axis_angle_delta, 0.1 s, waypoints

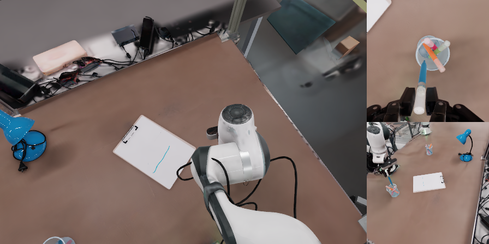R 261 -223 211, -23 -5 -97, -25 -96 11, 16. Camera 190 30 1084, 34 -20 -92, -46 -89 3

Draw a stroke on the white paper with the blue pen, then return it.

position: 0.3 -0.6 -4.0; rotation: -0.90 -0.34 -0.28 0.1; gripper: 0.0
